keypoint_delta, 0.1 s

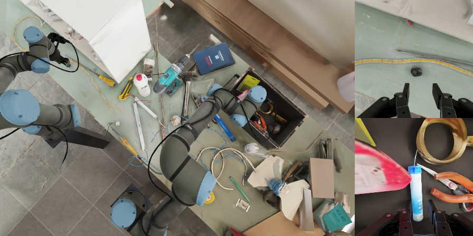R 379 1337 259, 13 98 -13, 71 -18 -68, 32. L -642 1303 554, 0 100 0, 93 0 -36, 45. Camera 1374, 0 98 18, 100 0 0

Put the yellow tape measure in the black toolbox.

R500472500496500503503499497 L500500500496500502504500498
